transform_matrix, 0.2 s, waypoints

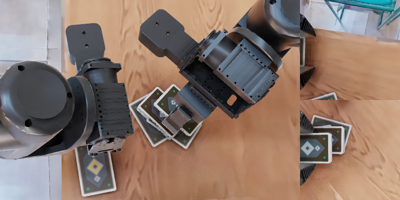R 314 -2 41, 0 1 -100, 72 -70 0, 53. L 274 157 18, 0 1 -100, 14 -99 -1, 56. Camera 150 194 696, 26 -20 -94, -6 -98 19
right matrix: 0.698 0.716 0.004 0.314 0.716 -0.698 0.009 -0.002 0.010 -0.003 -1.000 0.041; gripper: 0.053
left matrix: 0.990 0.142 -0.002 0.274 0.142 -0.990 0.006 0.157 -0.001 -0.006 -1.000 0.018; gripper: 0.056

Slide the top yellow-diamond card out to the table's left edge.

right matrix: 0.700 0.714 0.005 0.315 0.714 -0.700 0.006 0.011 0.008 -0.001 -1.000 0.039; gripper: 0.047
left matrix: 0.991 0.136 -0.003 0.273 0.136 -0.991 0.006 0.158 -0.002 -0.007 -1.000 0.014; gripper: 0.050
